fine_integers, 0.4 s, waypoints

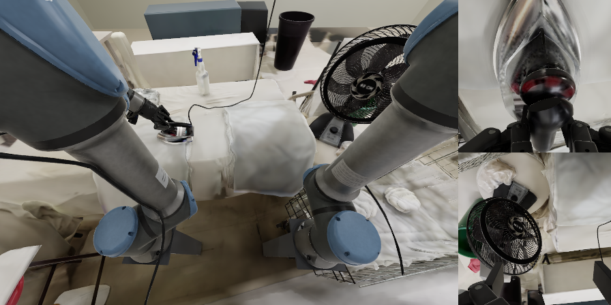R 261 -538 721, 47 3 -88, -3 100 2, 87. L 482 306 119, 15 -51 -85, 99 12 10, 31. Camera -49 3 660, 57 3 -82, 3 -100 -1
26133,-53831,72126,-266,26462,350,8741,48246,30624,11910,17752,19563,-3931,3081

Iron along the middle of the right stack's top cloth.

26133,-53831,72127,-266,26462,349,8753,48302,30546,11094,17478,19284,-4375,4585
